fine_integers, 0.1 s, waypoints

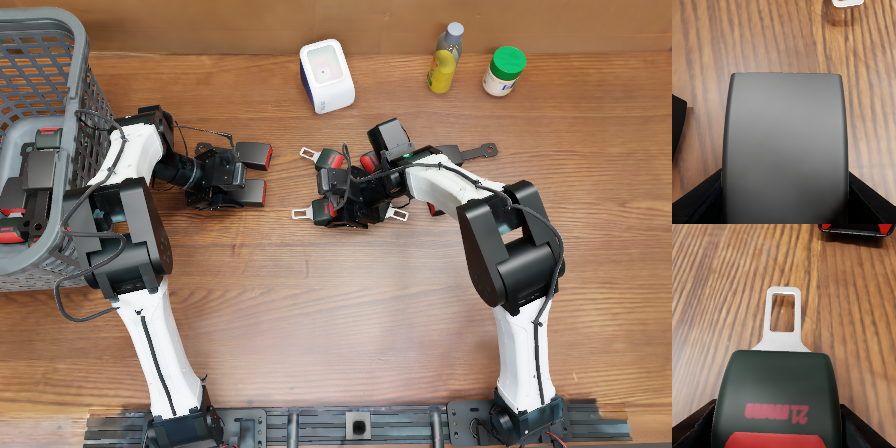R 389 32 14, -6 74 -67, 100 7 -1, 51. L 431 209 21, -2 -68 -73, -99 9 -6, 49. Camera 35 46 888, 35 -3 -94, -4 -100 1
38938,3182,1415,-16637,-17690,-7206,5084,43109,20940,2078,16840,-18849,7244,4860

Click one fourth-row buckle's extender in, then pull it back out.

39068,3899,717,-16414,-17507,-7175,2982,42570,20146,1382,16704,-18333,7316,2970
